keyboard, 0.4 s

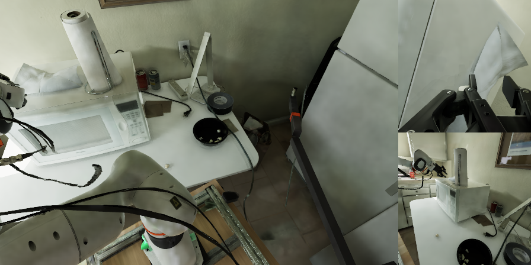R -690 503 671, -28 58 76, -46 -78 43, 38. Camera 862, 0 74 67, 100 0 0

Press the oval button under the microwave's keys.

> d41 r2 s26 k4 q10
